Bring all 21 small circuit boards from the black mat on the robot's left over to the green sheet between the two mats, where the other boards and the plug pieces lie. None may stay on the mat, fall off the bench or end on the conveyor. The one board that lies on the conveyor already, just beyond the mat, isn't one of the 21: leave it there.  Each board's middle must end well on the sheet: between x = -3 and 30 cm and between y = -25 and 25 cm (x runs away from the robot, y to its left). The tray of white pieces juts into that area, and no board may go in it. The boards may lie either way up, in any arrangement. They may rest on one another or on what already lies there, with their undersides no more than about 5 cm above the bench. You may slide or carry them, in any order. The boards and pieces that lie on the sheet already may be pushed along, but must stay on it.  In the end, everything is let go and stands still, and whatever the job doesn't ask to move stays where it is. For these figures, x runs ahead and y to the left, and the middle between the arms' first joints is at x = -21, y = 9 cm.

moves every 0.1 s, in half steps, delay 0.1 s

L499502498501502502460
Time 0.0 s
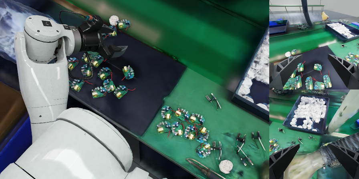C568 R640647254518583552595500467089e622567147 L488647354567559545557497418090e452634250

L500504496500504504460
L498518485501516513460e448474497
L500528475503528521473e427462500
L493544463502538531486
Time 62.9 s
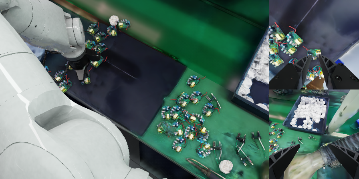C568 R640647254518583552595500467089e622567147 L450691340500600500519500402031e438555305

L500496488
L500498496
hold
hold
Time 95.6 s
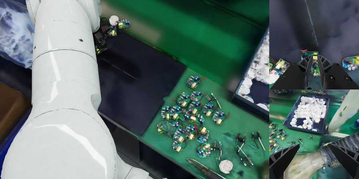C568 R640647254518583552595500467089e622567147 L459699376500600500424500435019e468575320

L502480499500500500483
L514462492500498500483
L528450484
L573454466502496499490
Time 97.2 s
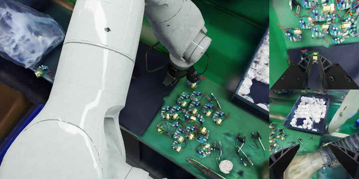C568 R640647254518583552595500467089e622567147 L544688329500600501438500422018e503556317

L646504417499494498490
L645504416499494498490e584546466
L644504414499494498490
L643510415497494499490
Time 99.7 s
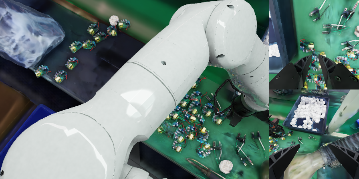C568 R640647254518583552595500467089e622567147 L583690302501600501444501417030e526569305

L357488539
L348494540499500503500
L350496539
L350496539e389468535
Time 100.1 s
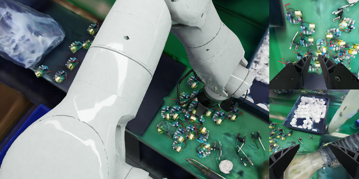C568 R640647254518583552595500467089e622567147 L554689309500600500443500418030e507559316

L349496537e384470526
L350496536
L350496536
L350496536
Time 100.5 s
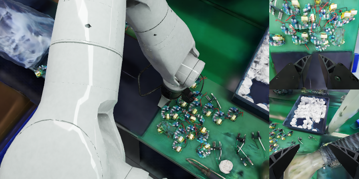C568 R640647254518583552595500467089e622567147 L523689316500600500443500418030e486553319

L352496535500498500500
L353496537
L353496537
L352496535
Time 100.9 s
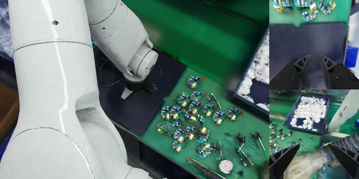C568 R640647254518583552595500467089e622567147 L493689323500600499442499418030e468548317

L351498538502498499500
L351498538
L351498541
L352498540
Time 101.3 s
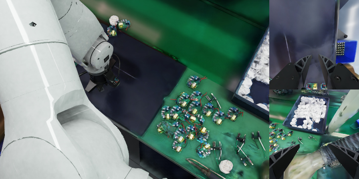C568 R640647254518583552595500467089e622567147 L464689329501600499442500419030e456546313

L350500539
L350502536503500501500
L349506534
L375508527
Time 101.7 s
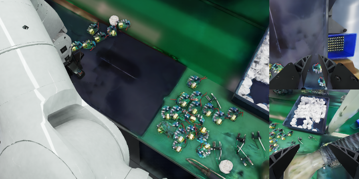C568 R640647254518583552595500467089e622567147 L434689337501600500441501419030e448549310

L398510519
L444510511
L472508504
L497504499
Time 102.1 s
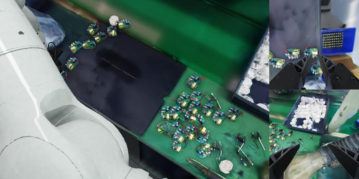C568 R640647254518583552595500467089e622567147 L421691340500600500442500419030e443554309

hold
hold
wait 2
L500518500500498500500
L501532502500496500500
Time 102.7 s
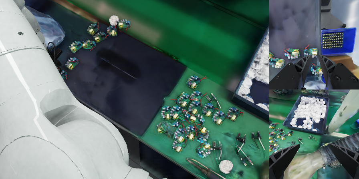C568 R640647254518583552595500467089e622567147 L421692340500600501442501418030e442556309

L499538498
L498540497
L496528498
L495516496
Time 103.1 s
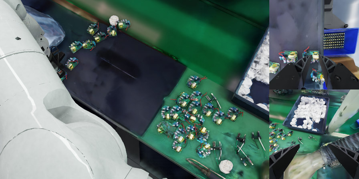C568 R640647254518583552595500467089e622567147 L421699340501600501443501418030e440561308

L496506498
hold
hold
hold
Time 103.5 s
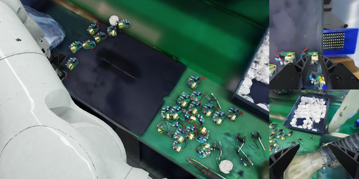C568 R640647254518583552595500467089e622567147 L421699340500600500443500418030e440562308

L499500503500498500470
L501500502500498500470
L502486499500500500482
L502472499500500500482
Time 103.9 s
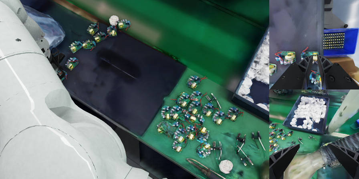C568 R640647254518583552595500467089e622567147 L420699339500600500444500417019e441560309

L518450499500500500482
L536436495
L577440482
L610452468
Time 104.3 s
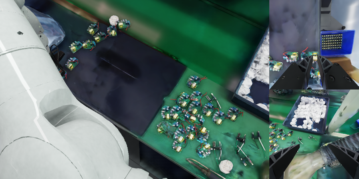C568 R640647254518583552595500467089e622567147 L427689336499600500444499417019e446551309

L638472452
L642486447
L651494442
L651496442
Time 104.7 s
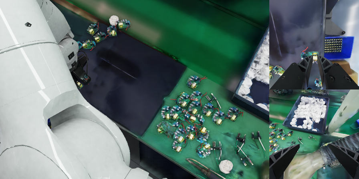C568 R640647254518583552595500467089e622567147 L454686326499600501445500417019e454542311

L650498440
L645500436
L646500433499500498490
L646500433e537536525
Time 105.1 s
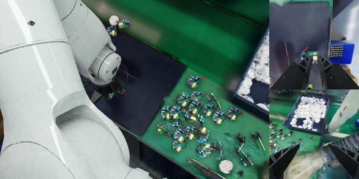C568 R640647254518583552595500467089e622567147 L483685315499600502445501416019e462543314

L647502431
L647502431
L643502428
L643504428
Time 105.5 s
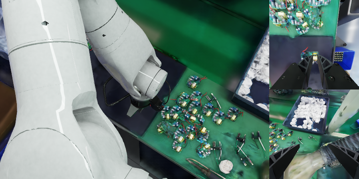C568 R640647254518583552595500467089e622567147 L512685303500600502446501416019e474551319

L644504430
L645504432
L642510431
L639516433e633532471
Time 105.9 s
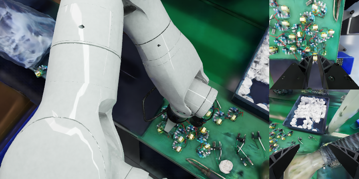C568 R640647254518583552595500467089e622567147 L541685291500600502446501416018e495560319

L605526445e616522465
L578530463
L538536481
L514536488
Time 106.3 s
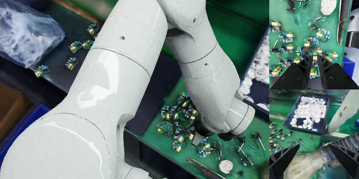C568 R640647254518583552595500467089e622567147 L558691284500600501445501417018e512566315

L499528494e525504488
L499520494e524496486
L501508502
hold
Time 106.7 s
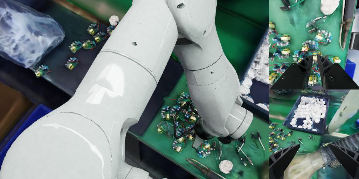C568 R640647254518583552595500467089e622567147 L557695283500600501444501417018e516568313

hold
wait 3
L500500500500498500514
L500500500500498500513
L500494500500500500511
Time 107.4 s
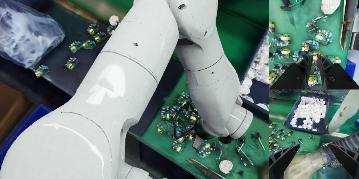C568 R640647254518583552595500467089e622567147 L557695283500600501445500416029e517567312

L500488500
L486476508e494466501
L472470516e483456507
L435474544
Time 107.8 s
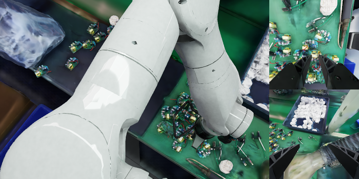C568 R640647254518583552595500467089e622567147 L555692284500600500445500417030e513563314

L404480559
L378488573
L372494575
L369498577500498500500
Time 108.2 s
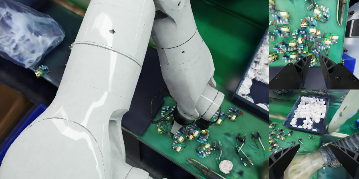C568 R640647254518583552595500467089e622567147 L530689299501600500443501418030e497553318

L369498577
L369496577
L369496577
L370498576501498502500
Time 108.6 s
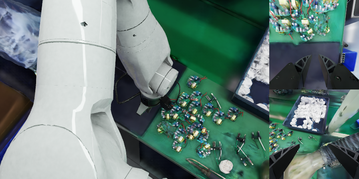C568 R640647254518583552595500467089e622567147 L504689313501600499443500418030e481547318

L370498578
L370498578
L369498577
L369498577501498502500e439502489
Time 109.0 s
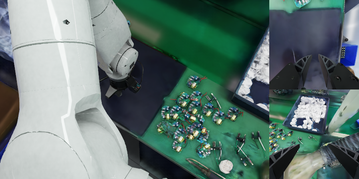C568 R640647254518583552595500467089e622567147 L482689326501600500443500418030e471545317

L367500577e440510491
L370502578503498501500
L368502575
L367504570
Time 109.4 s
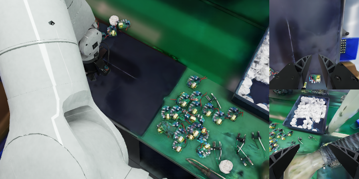C568 R640647254518583552595500467089e622567147 L456689342501600500442500419030e460548315

L366508569501500502500
L386512558
L407512543
L448510522
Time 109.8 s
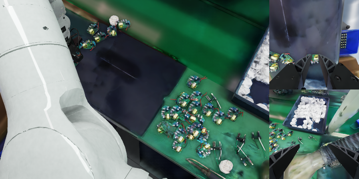C568 R640647254518583552595500467089e622567147 L434690355500600500441500419030e454556315

L472510507
L495506498
L499504498
hold
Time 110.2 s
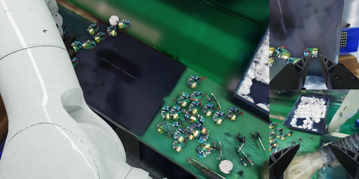C568 R640647254518583552595500467089e622567147 L431691356499600500442500419030e452560315

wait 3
L499516498499502498500
L500530500499506498500
L498540497
L497542495
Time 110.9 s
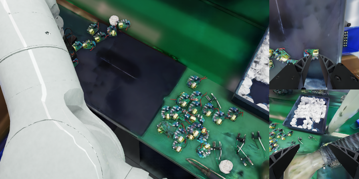C568 R640647254518583552595500467089e622567147 L431695356500600500439501420030e453563316

L497530495
L497516495
L502506499
hold
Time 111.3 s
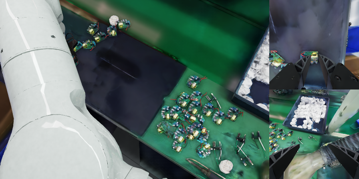C568 R640647254518583552595500467089e622567147 L431699355500600500440500420030e453567316

hold
hold
hold
L503500501500500500470
L501498502500500500470
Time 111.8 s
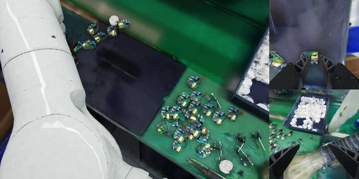C568 R640647254518583552595500467089e622567147 L431699356500600500440500420019e453567316

L500486500500500500482
L500472500500500500483
L515450494501500502483
L528436489
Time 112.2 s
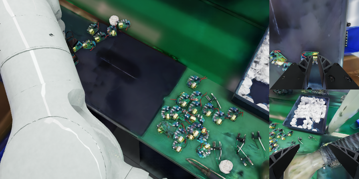C568 R640647254518583552595500467089e622567147 L431695354499600500440499420018e454561316

L578442475
L610452463501498497490
L638472447
L640486444
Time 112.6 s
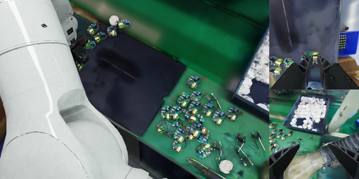C568 R640647254518583552595500467089e622567147 L450686347499600500441500419018e459548315

L648496437499500498490
L646496438
L647498435
L644498434499500498490
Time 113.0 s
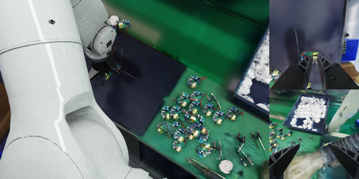C568 R640647254518583552595500467089e622567147 L479685335500600501442500418018e468543316

L642500431
L642500431
L642502431498500501490
L641502432
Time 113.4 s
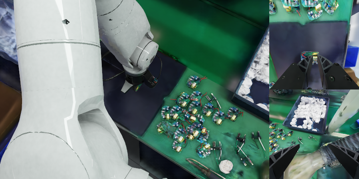C568 R640647254518583552595500467089e622567147 L508685323500600501444500417018e481545317

L642502429e570532506
L640502430e574536502
L642504431499500498490
L641504432
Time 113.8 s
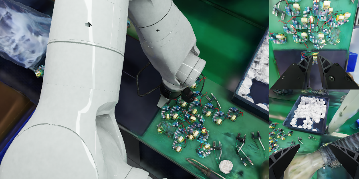C568 R640647254518583552595500467089e622567147 L537685310499600501445500417018e497551317

L639510433
L636514435499500498490
L602526449
L572534461
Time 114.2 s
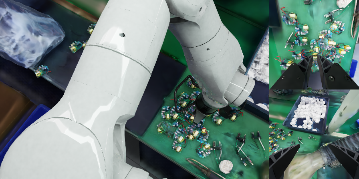C568 R640647254518583552595500467089e622567147 L563687298501600500445501416018e513559314

L532538480
L512536489
L499528498
L496522500
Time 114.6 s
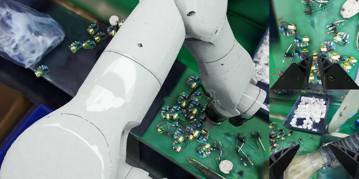C568 R640647254518583552595500467089e622567147 L567694296501600500445500416018e519565311

L497512499
L498504501
hold
hold
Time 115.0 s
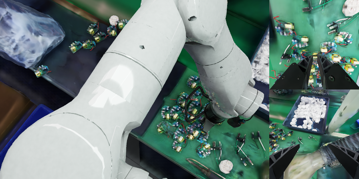C568 R640647254518583552595500467089e622567147 L567695296500600500445500416018e520567311

L498500501500500500514
L498500501500500500513
L498494501500500500511
L498488501
L487478514500498500500
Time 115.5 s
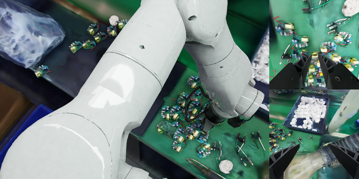C568 R640647254518583552595500467089e622567147 L567694296500600500445500417030e518565311

L476470527503494501500
L447472564504488500500
L422478590506484499500
L402488615508478498500
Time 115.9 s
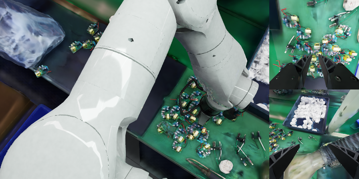C568 R640647254518583552595500467089e622567147 L558690306501600503450502413030e510560315

L398494617508478498500
L391498621509476500500
L394498617508476498500
L393498620508478498500
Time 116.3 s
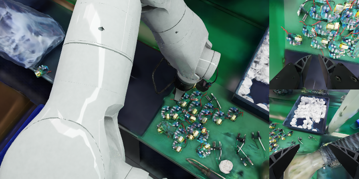C568 R640647254518583552595500467089e622567147 L537689329502600508464508407030e494556319

L391498621511478499500
L393498620511476499500
L392498618508476498500
L391498621508476498500
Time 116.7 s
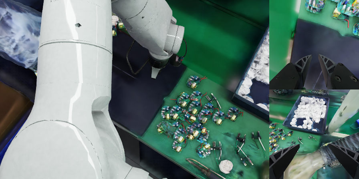C568 R640647254518583552595500467089e622567147 L517689353502599514478514404030e481556321

L391500619509476500500
L390502618509478500500
L389504616508478498500
L388506614509478500500
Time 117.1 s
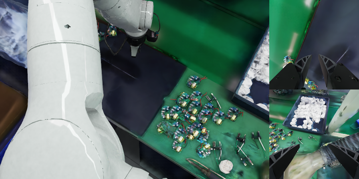C568 R640647254518583552595500467089e622567147 L496688378501598521493521402030e474561321

L388508611509478500500
L407510592506482499500
L421512572504484500500
L455514539503490501500
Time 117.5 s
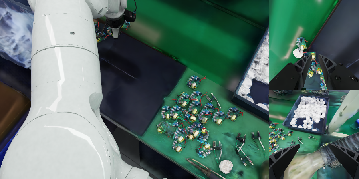C568 R640647254518583552595500467089e622567147 L478689398499597525506525403030e472571321

L480512514
L500508500
hold
hold
